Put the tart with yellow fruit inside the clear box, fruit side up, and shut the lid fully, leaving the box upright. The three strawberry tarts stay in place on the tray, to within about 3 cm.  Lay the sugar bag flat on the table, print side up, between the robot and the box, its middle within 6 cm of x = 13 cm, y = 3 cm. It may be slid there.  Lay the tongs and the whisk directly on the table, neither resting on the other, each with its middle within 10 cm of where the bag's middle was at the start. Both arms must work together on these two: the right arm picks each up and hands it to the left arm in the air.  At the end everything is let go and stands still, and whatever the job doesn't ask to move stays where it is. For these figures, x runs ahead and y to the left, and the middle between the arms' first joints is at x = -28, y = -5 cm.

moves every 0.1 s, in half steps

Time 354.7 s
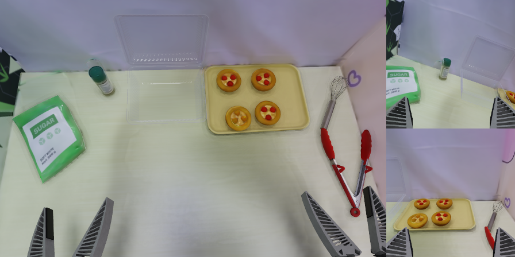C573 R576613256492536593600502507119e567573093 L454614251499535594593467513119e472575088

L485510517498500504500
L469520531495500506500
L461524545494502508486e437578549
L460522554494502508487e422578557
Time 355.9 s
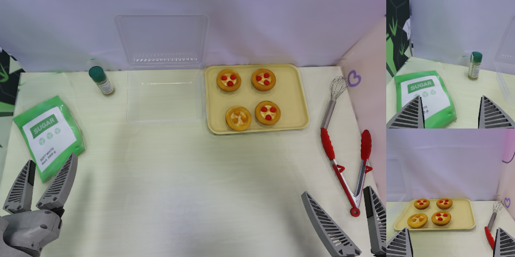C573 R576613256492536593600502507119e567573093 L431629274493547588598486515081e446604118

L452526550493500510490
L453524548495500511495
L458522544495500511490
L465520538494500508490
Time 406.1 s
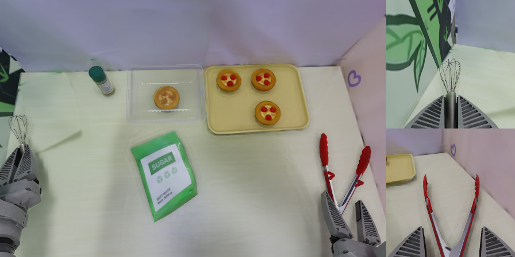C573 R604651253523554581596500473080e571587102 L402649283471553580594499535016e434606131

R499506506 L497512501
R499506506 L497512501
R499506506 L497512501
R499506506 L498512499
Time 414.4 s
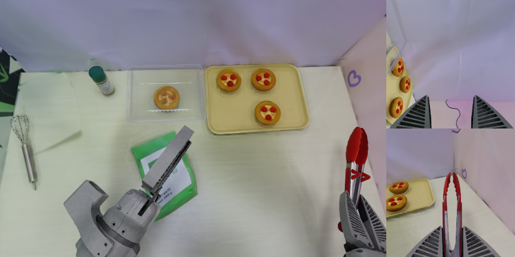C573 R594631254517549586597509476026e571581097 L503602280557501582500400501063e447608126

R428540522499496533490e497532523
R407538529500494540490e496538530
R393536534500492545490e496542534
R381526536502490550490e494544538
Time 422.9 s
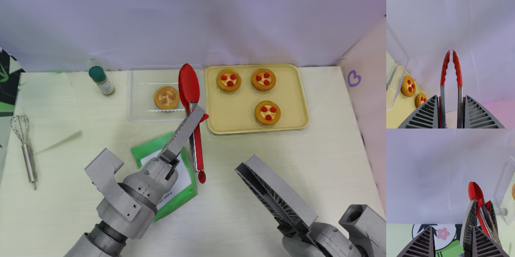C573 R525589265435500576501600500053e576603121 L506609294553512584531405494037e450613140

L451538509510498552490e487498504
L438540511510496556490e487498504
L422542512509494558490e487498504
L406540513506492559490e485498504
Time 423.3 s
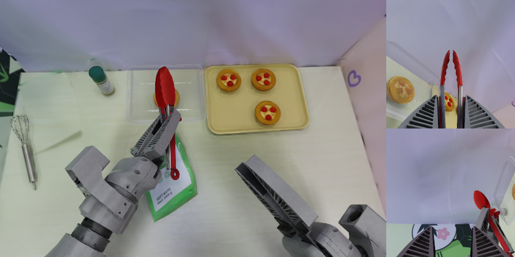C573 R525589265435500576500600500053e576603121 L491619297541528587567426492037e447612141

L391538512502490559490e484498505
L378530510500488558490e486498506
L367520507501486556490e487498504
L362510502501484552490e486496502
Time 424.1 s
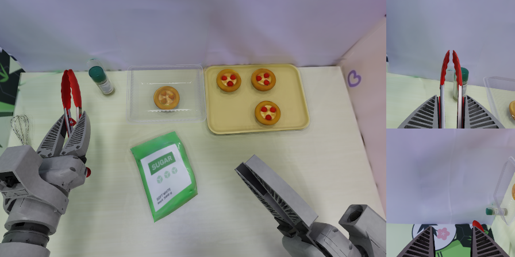C573 R525589265435500576500600500053e576603121 L438625297493545589599489513037e442611142

L406480486498486526490e492498503
L430482487498490517490e495498502
L460488491499494511490e496500503
L482492495500498504490e499500502
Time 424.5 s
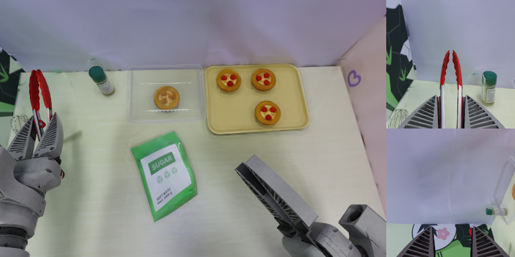C573 R525589265435500576500600500053e576603121 L426623295483544588598499519037e441611142

L496496498
L494498499
L496498500
L494498499
L494498499
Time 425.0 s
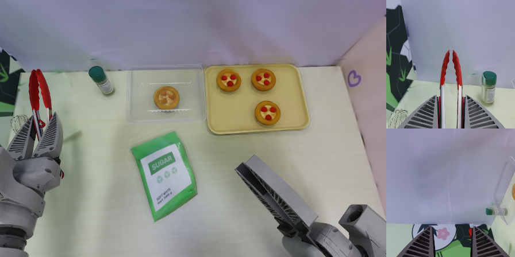C573 R525589265435500576500600500053e576603121 L426623295483544588598500519037e441611142

L496498498
hold
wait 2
L495522506
L490544515
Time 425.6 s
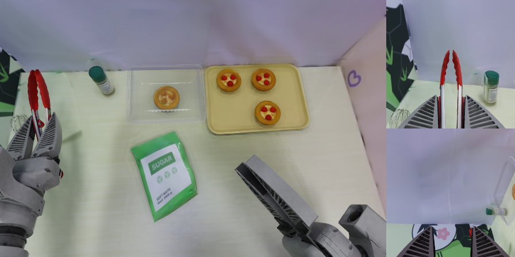C573 R525589265435500576500600500053e576603121 L425625296483544588598500519037e441611142

L488562519497500501490
L487568521
L493544514
L495538511
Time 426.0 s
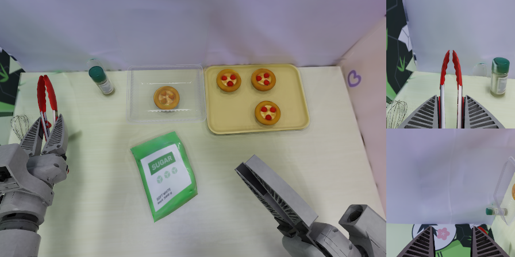C573 R525589265435500576500600500053e576603121 L423636299482545588598500519036e440611142

L495542513
L495544511
L497524505
L500520504
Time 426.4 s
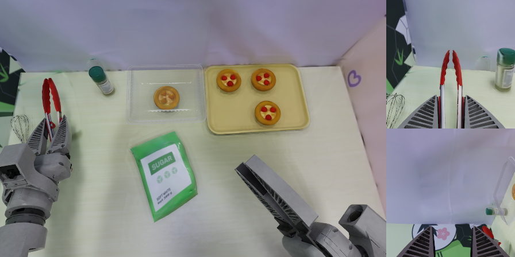C573 R525589265435500576500600500053e576603121 L422642301482545587598500519036e439611142

L502522505
L501524503498500499490
L501520503
L501512503
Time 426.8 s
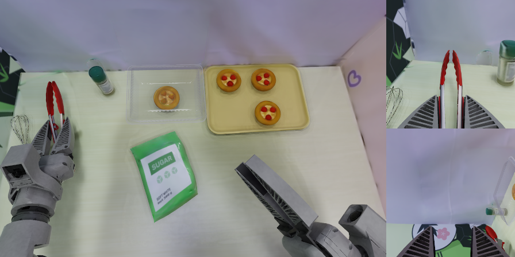C573 R525589265435500576500600500053e576603121 L421646301482546587598500520036e439611142

L502508505
L500508504
L503508504
L503510504
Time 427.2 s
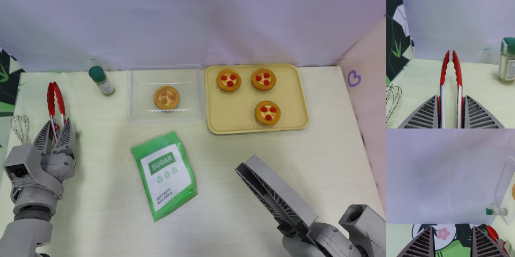C573 R525589265435500576500600500053e576603121 L421648301482546587598500520036e439611142

L503510504
L502506501
L503506499
L503504499
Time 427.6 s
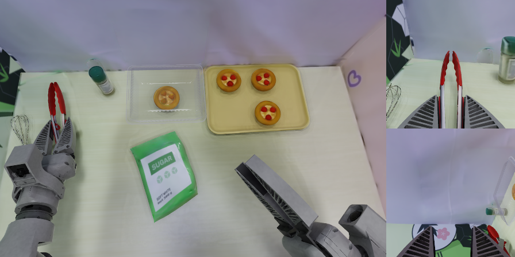C573 R525589265435500576500600500053e576603121 L421649302482546587598500520036e439611142

L503504499
L503504499
L503504499
L502504501
L502504501
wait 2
L500500500500500500540
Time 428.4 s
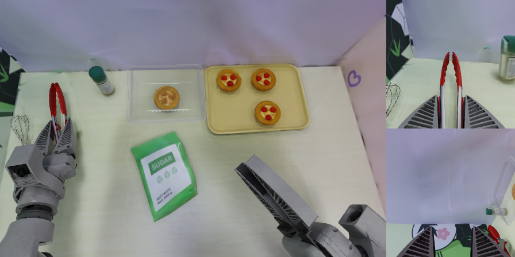C573 R525589265435500576500600500053e576603121 L421649302483546587598500519038e439611142

L500502500500500500540
L500500500500500500540
L500498500500500500540
L500498500500500500539
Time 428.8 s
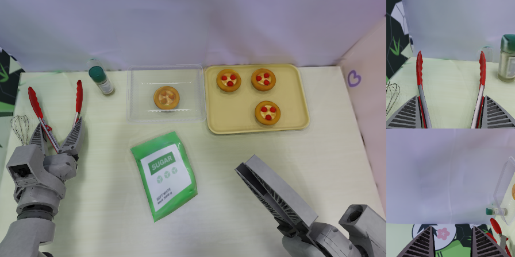C573 R525589265435500576500600500053e576603121 L421650301483546587598500519099e439611142

L500498500500500500523
L500498500500500500507
hold
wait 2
L500476496
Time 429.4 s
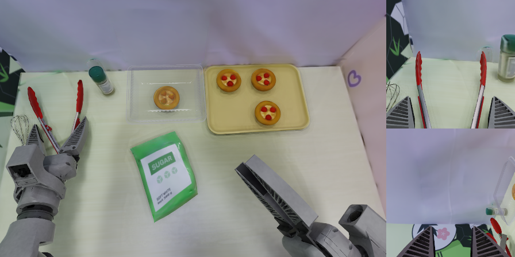C573 R525589265435500576500600500053e576603121 L422649301483546587598500519113e439611142

L502454492
L508436484
L514426480
L519424476503500499500
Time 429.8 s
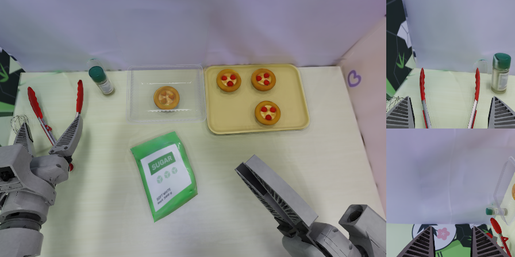C573 R525589265435500576500600500053e576603121 L423635298482546587598501519113e440611142

L522424473
L522438473
L521448477503500499500
L513470488
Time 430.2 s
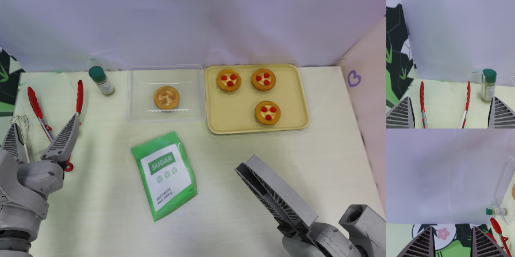C573 R525589265435500576500600500053e576603121 L427623294482544588598500519113e442611141

L504494496
hold
hold
hold
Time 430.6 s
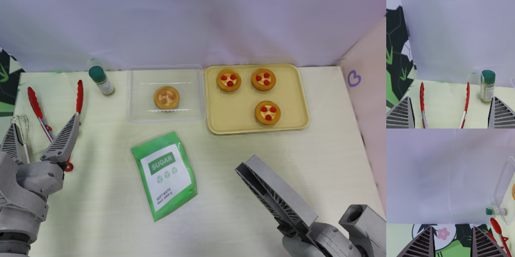C573 R525589265435500576500600500053e576603121 L427623293482544588598500519113e442611141

hold
hold
hold
hold
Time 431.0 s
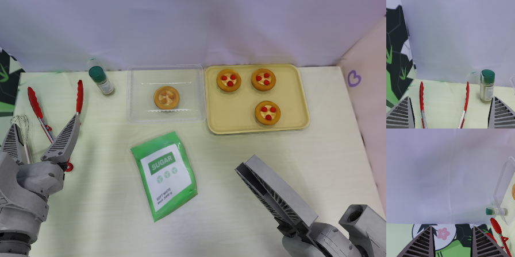C573 R525589265435500576500600500053e576603121 L427623293483544588598500519113e442611140

hold
hold
hold
hold
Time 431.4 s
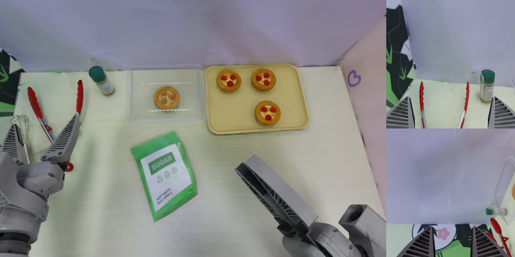C573 R525589265435500576500600500053e576603121 L427623293483544588598500519113e442611140

done
